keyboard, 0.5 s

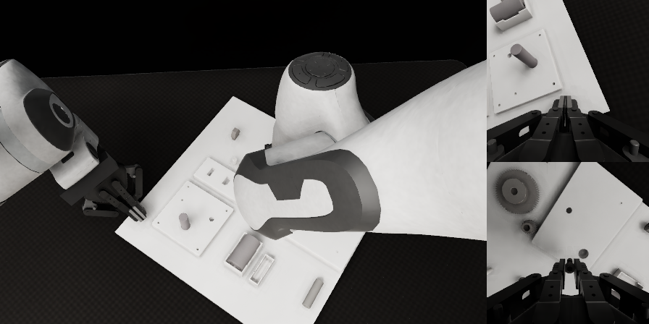R 86 693 326, 0 100 -1, 1 -1 -100, 12. L -194 741 321, 48 84 -27, -77 24 -59, 1. Camera 771, 0 87 50, 100 0 0

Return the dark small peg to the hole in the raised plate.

R> d40 f4 w2 e2 x12 L> x1
